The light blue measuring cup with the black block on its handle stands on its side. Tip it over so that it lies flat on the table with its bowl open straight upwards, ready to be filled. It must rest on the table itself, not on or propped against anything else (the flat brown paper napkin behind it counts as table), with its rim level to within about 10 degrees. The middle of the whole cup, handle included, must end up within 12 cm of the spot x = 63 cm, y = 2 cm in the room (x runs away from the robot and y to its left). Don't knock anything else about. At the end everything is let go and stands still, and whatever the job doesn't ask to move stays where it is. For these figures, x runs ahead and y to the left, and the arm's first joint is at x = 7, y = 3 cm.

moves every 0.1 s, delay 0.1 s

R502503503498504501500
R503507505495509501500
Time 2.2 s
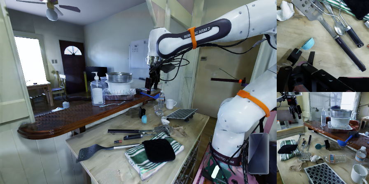C516 R523552419499599515446512417089e625479347

R505512510491516502500
R506516513488521503500
R507519517486524503500
R507520518485525503500
R507520517485525503500
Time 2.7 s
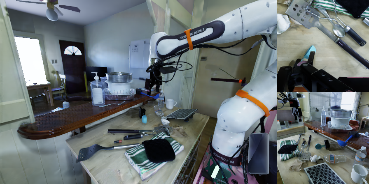C516 R526557423498600503428501430089e623478349

R506519517485526503500
R505518516485526503500
R504517516485526503500
R504517517485526503500
R504517518485526503500
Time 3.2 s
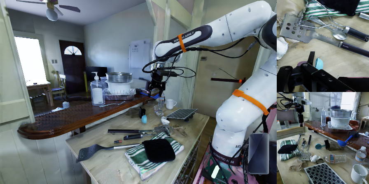C516 R529565428493599487411488456089e618476354

R503518518485526504500
R503518518485526504500
R503518518485527503500
R503519518485527503500
R503519518486526503500
